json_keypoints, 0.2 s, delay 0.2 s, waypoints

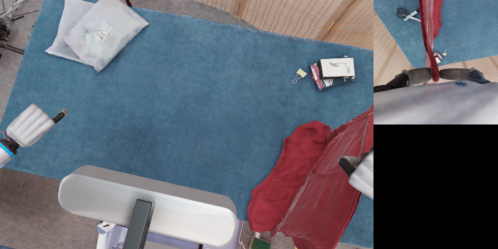R 351 -330 540, 33 -9 -94, 24 97 0, 9, tips -5 103 111, -20 117 138, -22 84 85, -39 81 76, -54 84 60. L 331 418 183, 19 -3 -98, 80 -57 17, 98, tips 9 76 142, 17 165 140, 25 83 89, 39 87 72, 55 87 60. Camera 229 -31 1093, 21 5 -98, 23 -97 0
{"right": {"points": [311.2, -319.2, 652.8, 347.8, -343.5, 540.3, 354.8, -315.7, 540.2], "thumb": [-5.0, 103.2, 111.4], "index": [-19.8, 117.2, 137.8], "middle": [-22.0, 83.9, 84.9], "ring": [-39.2, 81.3, 76.2], "little": [-54.4, 83.9, 60.2]}, "left": {"points": [308.3, 421.2, 301.2, 378.5, 384.3, 193.7, 283.8, 451.1, 173.3], "thumb": [9.4, 76.4, 142.0], "index": [17.2, 165.3, 139.5], "middle": [25.5, 83.5, 88.6], "ring": [38.8, 86.6, 72.0], "little": [55.2, 87.4, 60.3]}}

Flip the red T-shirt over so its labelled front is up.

{"right": {"points": [311.0, -317.5, 654.3, 349.2, -337.5, 541.9, 353.9, -318.0, 541.8], "thumb": [-5.0, 103.1, 111.5], "index": [-19.8, 117.2, 137.7]}, "left": {"points": [308.9, 421.0, 301.6, 381.6, 382.4, 194.7, 282.0, 452.6, 173.2], "thumb": [9.3, 77.4, 141.5], "index": [17.4, 164.4, 139.8]}}
